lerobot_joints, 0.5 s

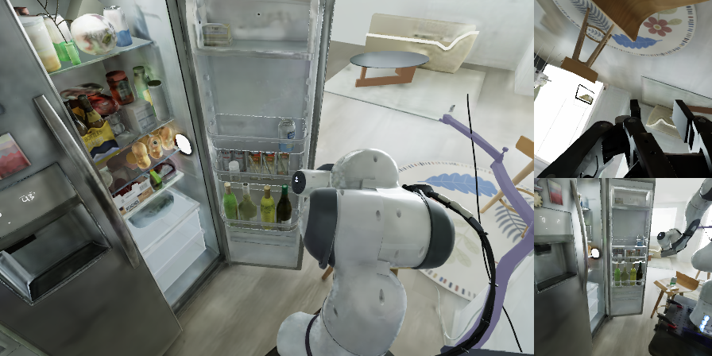R joints -74 3 27 -132 -96 140 97, 346 -528 1023, -7 -85 -52, 92 15 -37, 36. Camera -66 218 1762, 59 -46 -66, -62 -78 -1
{"j1.pos": -74.3, "j2.pos": 2.6, "j3.pos": 27.0, "j4.pos": -131.7, "j5.pos": -95.6, "j6.pos": 139.6, "j7.pos": 97.3, "grip.pos": 41}

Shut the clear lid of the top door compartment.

{"j1.pos": -72.0, "j2.pos": -14.7, "j3.pos": 26.5, "j4.pos": -132.1, "j5.pos": -71.8, "j6.pos": 144.6, "j7.pos": 58.1, "grip.pos": 41}
